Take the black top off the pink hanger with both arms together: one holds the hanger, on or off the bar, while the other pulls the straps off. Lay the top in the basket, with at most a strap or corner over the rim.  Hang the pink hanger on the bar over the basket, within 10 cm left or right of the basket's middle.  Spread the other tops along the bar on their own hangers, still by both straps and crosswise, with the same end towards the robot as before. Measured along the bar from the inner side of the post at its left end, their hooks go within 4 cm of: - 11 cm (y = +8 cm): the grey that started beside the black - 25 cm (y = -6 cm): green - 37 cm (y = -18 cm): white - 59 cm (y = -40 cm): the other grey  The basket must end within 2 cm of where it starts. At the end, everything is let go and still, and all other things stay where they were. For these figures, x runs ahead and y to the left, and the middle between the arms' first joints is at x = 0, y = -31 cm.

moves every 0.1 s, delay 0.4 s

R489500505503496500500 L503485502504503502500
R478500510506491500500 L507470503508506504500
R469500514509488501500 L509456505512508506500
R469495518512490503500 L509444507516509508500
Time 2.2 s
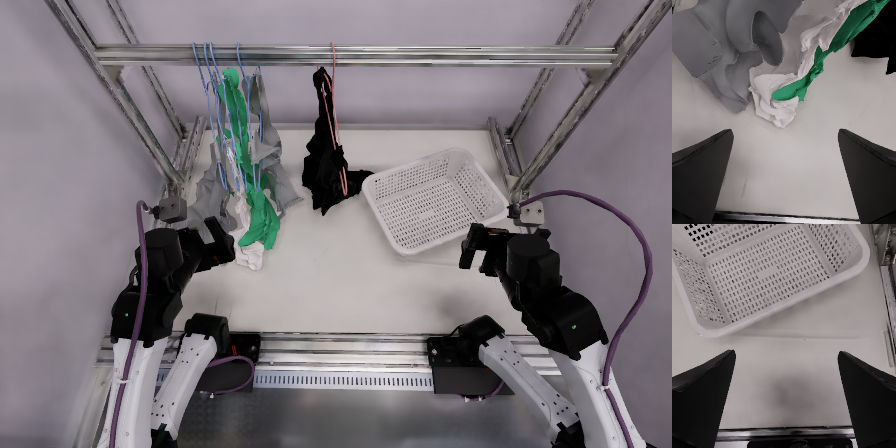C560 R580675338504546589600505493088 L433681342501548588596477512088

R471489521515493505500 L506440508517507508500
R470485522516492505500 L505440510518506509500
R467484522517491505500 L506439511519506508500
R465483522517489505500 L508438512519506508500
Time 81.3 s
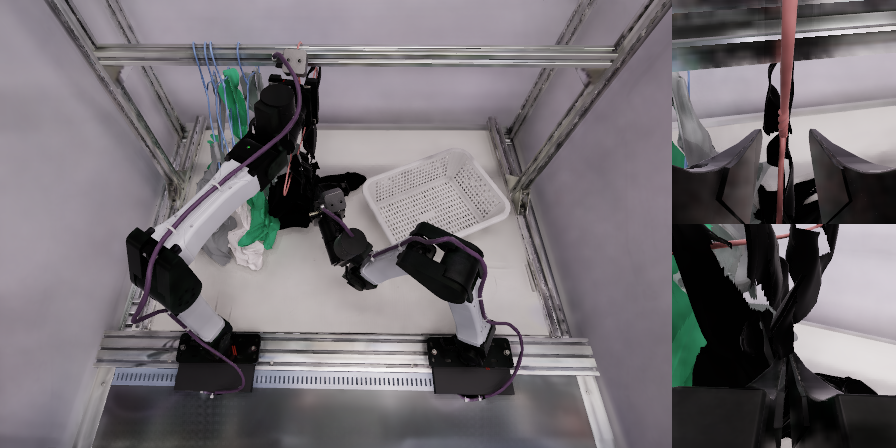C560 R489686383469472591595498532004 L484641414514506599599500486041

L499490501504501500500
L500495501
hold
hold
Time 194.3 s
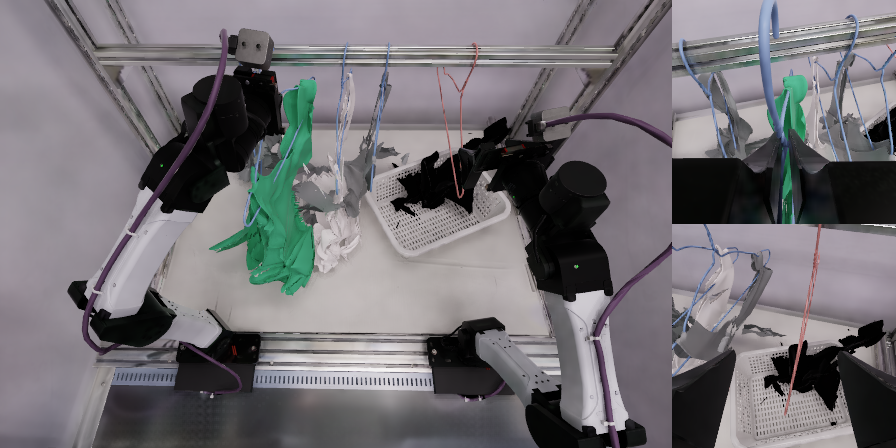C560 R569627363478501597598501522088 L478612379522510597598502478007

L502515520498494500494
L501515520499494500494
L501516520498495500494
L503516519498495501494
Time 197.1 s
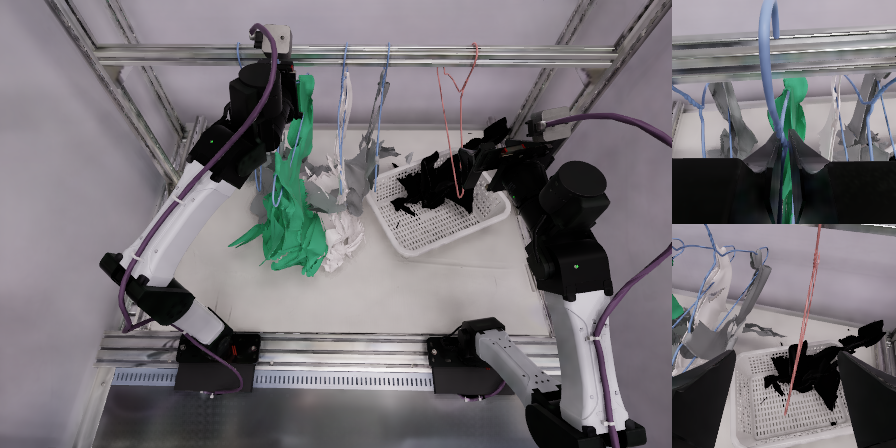C560 R569627363478501597598501522088 L479622396508512599600501492007

L502505522497501500494
L503508532495501500494
L507515539492501501494
L510523535491502502494
L510526530491503502494
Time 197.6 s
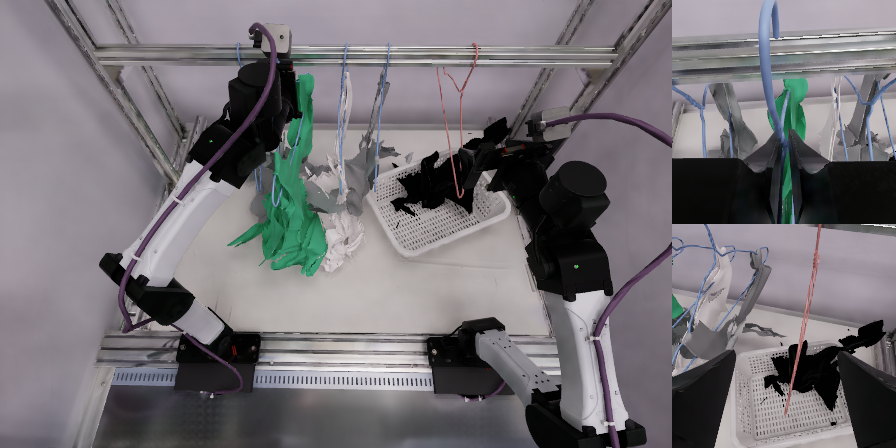C560 R569627363478501597598501522088 L478621397508512599600501492007

L508527520494503501494
L505524514498503500494
L504522510503502499494
L502524509507502499494
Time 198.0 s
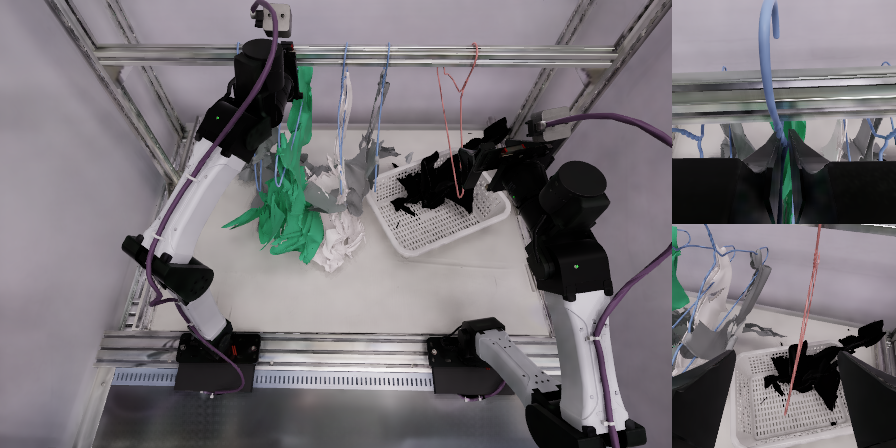C560 R569627363478501597598501522088 L478622408506515599600501494007

L496519510510501498494
L490512510511501498494
L478499508511500498494
L469496506508498499494
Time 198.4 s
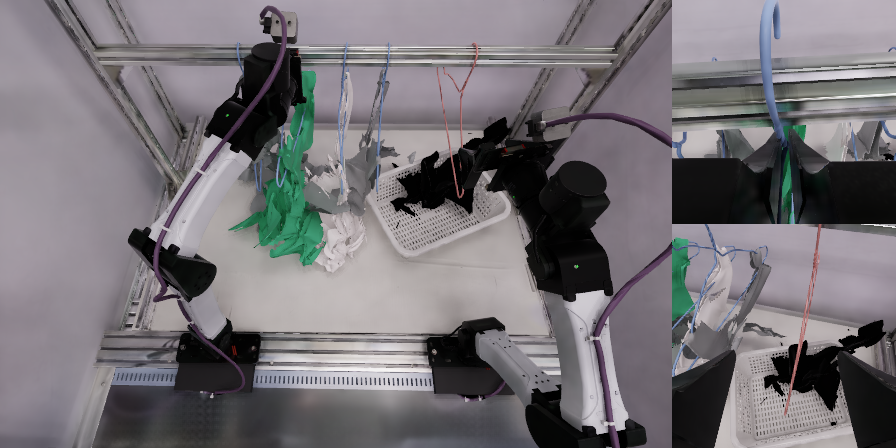C560 R569627363478501597598501522088 L479629411507519598600502493007

L464497505505497501494
L462499504504496501494
L462501504503496502494
L463501504503496501494
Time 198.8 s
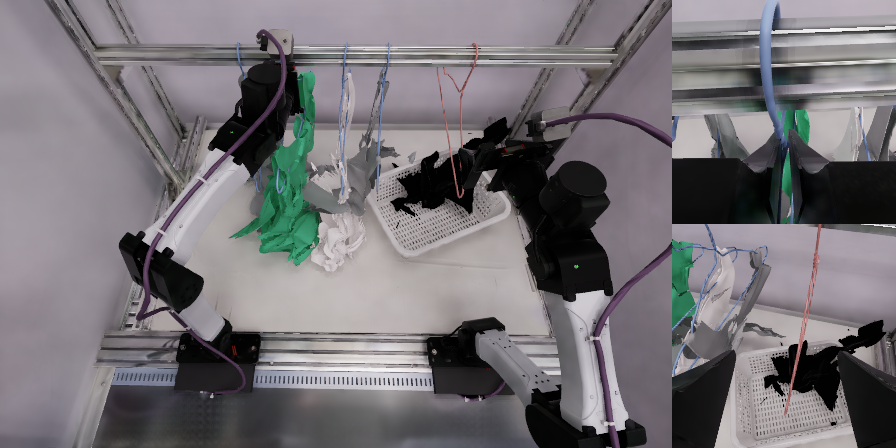C560 R569627363478501597598501522088 L476634413507512599600499493007

L474501503503498501494
L478500502503498501494
L481500502503499501494
L482500501
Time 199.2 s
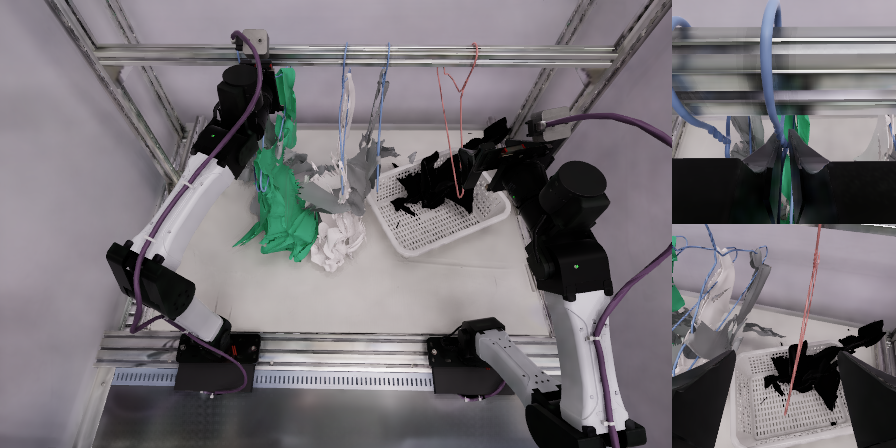C560 R569627363478501597598501522088 L465633414502510600600500498007

L483500501502499501494
L488500501
L490502501
L490504501
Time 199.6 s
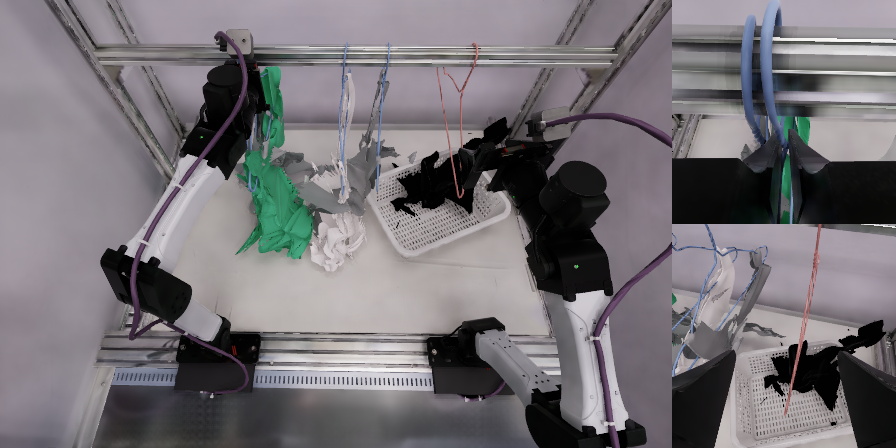C560 R569627363478501597598501522088 L458634414499509600600499501007

L487505501
L486506501
L488505500
L492503500
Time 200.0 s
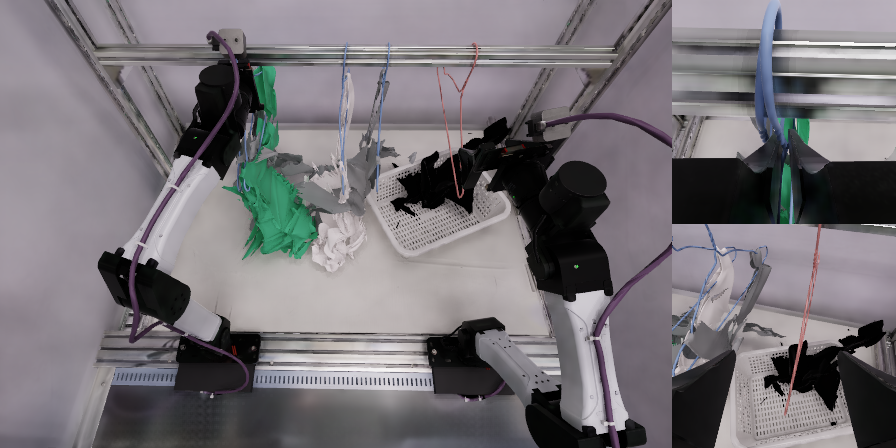C560 R569627363478501597598501522088 L455633414499509600600499501007

L496501499503501501494
L497500499
L498500499
L497500499
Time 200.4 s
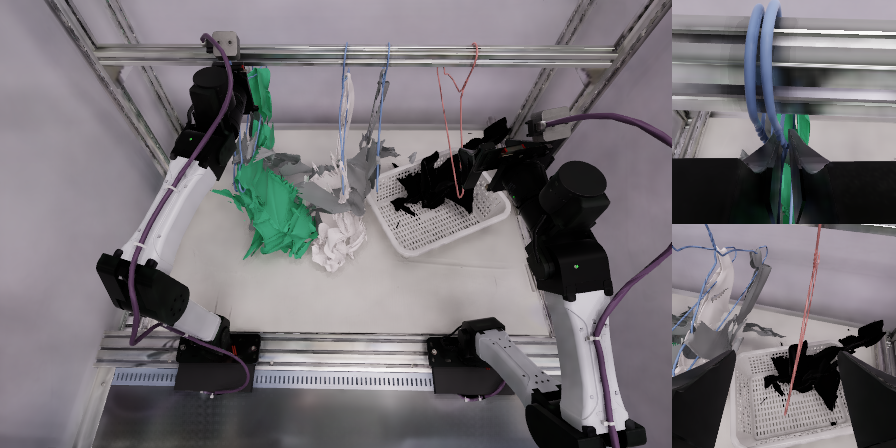C560 R569627363478501597598501522088 L451635415498509600600499502007

L497500498
L497500498
L498500498
hold
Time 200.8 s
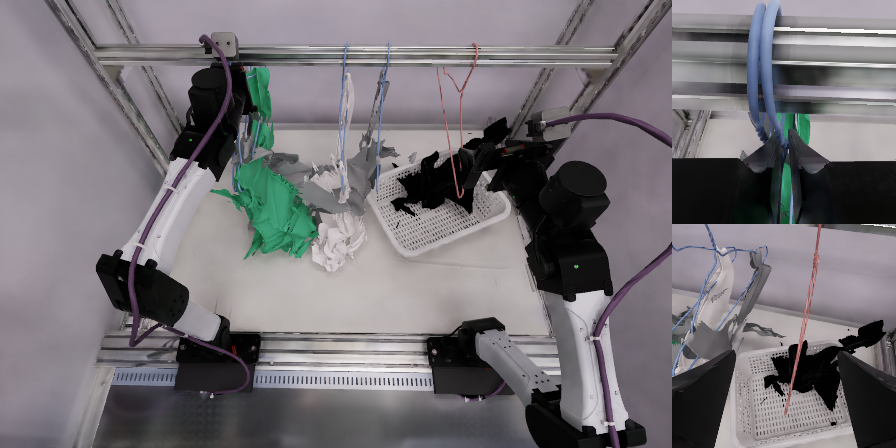C560 R569627363478501597598501522088 L451635415498508600600499502007

L500503500
L500503501
L500503501
L500503501
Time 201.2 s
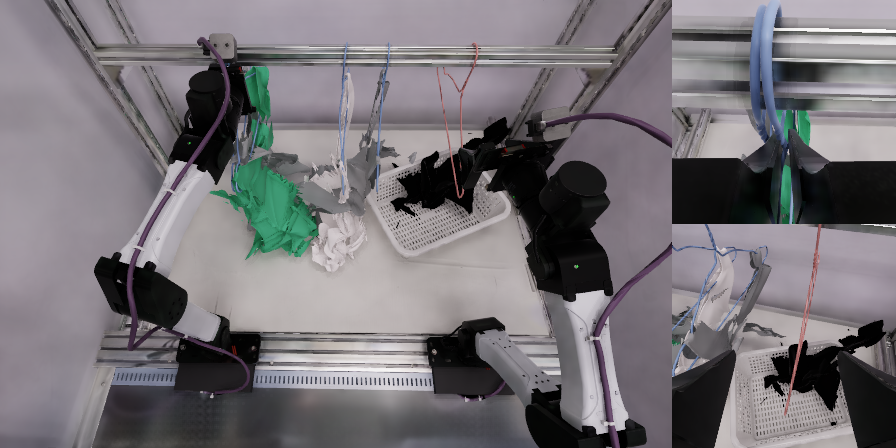C560 R569627363478501597598501522088 L451634414499506600600500501007

L500503501
L500503501
L500503501
L500503501
L500503501
L500503501
L500502501
L500502501
L500502500
L501502500
L501502500
L500502500
L500502500499500500524
L500502500499500500524
L500502500499500500522
L501502500
L501502500
L501502500
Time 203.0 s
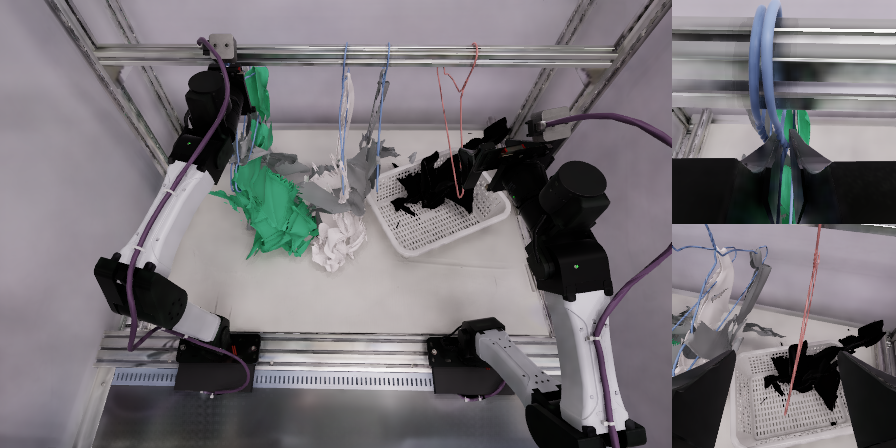C560 R569627363478501597598501522088 L450634414499506600600500501018

hold
hold
hold
L501495487501500500500
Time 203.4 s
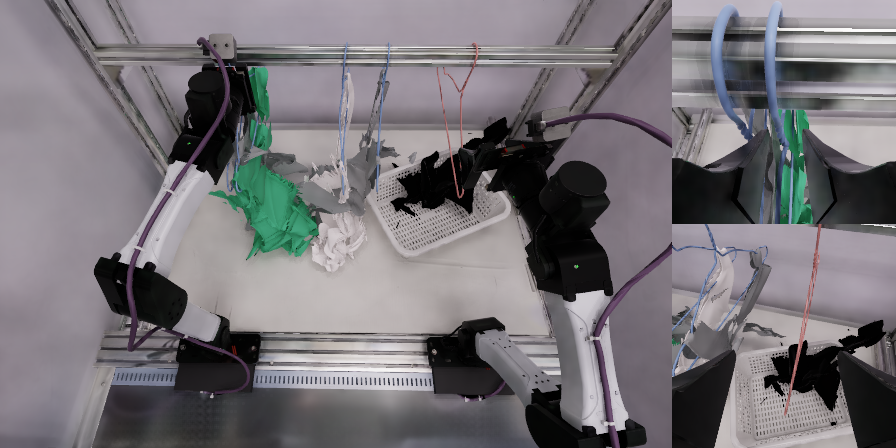C560 R569627363478501597598501522088 L450634414499506600600500501030

L501490474503500500500
L501486463504500500500
L499482458505499500500
L501480463505500500500
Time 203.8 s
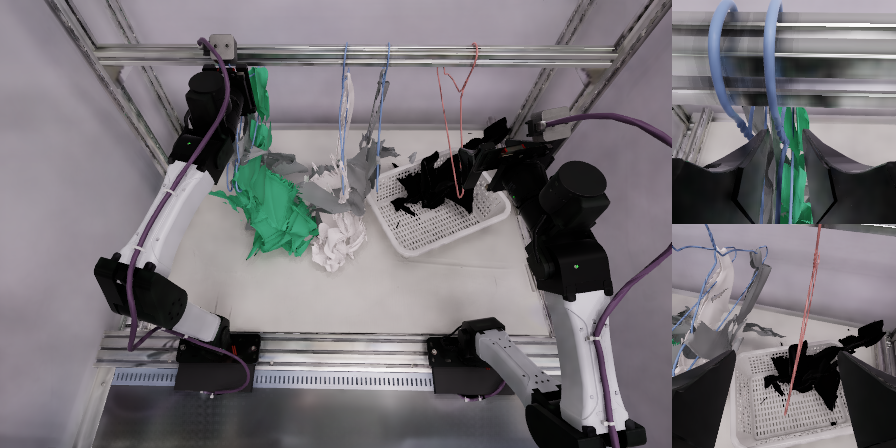C560 R569627363478501597598501522088 L450635414499507600600500501030

L497486474503501501515
L493496485500501502515
L492502491498502502511
L493503493498503502500
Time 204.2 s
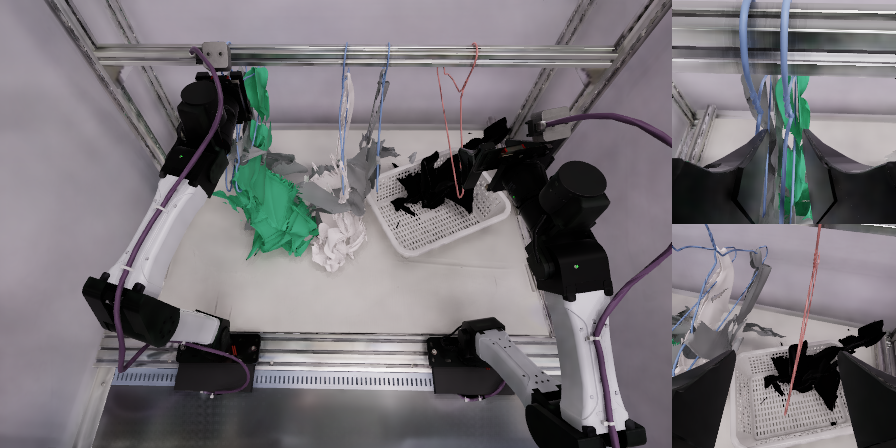C560 R569627363478501597598501522088 L449631405498503600600499502030

L493501493499503502500
L495498492500503502500
L497497492500504501500
L496497492500504501500
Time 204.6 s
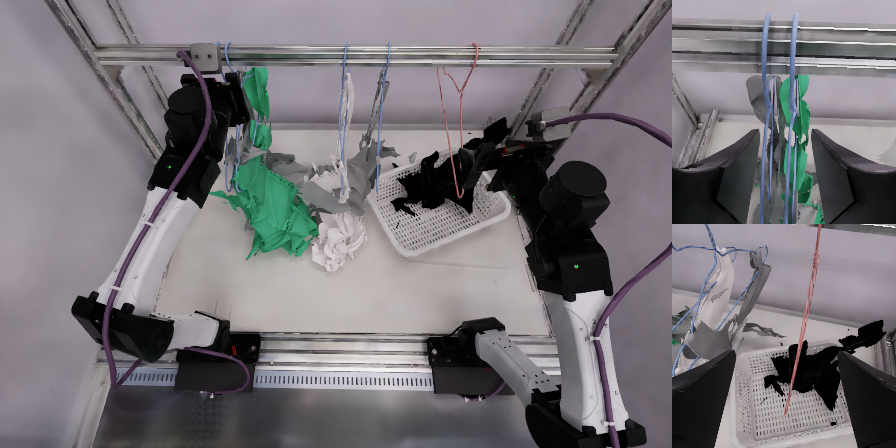C560 R569627363478501597598501522088 L448627400498501600600499502044

L496498493500504501500
L499498495500503501500
L502498496501503501500
L503499497501503501500
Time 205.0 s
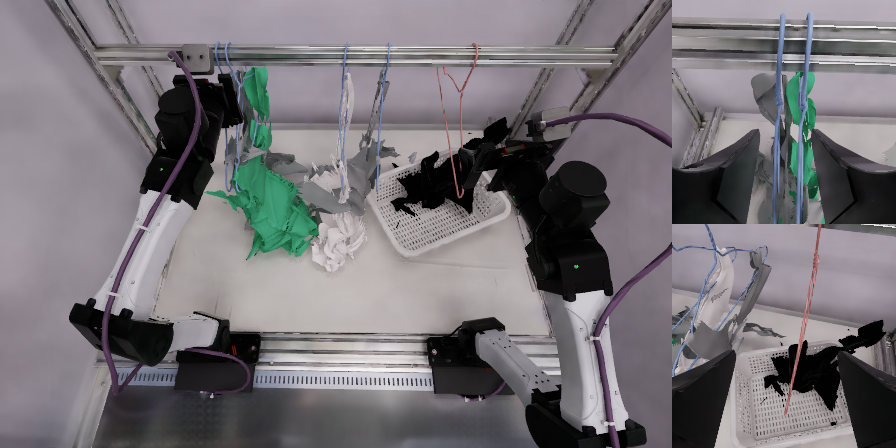C560 R569627363478501597598501522088 L445627399498501600600499502044

L503498497501503501500
L503498497
L502499497
hold
